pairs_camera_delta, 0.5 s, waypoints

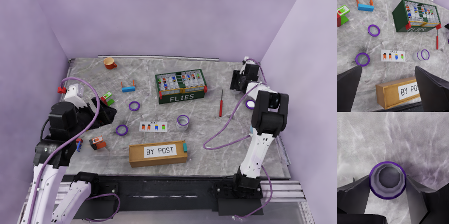R 379 -144 1153, 9 -29 95, 99 14 -5, 57. L -238 2 779, 26 -53 81, 90 -18 -41, 87. Camera 965, 2 -51 -86

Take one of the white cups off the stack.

R: position x=+10 y=-3 z=+7 rotation rx=+2.2 ry=+0.9 rz=+0.4 grip=-41 | L: position x=+0 y=+0 z=+0
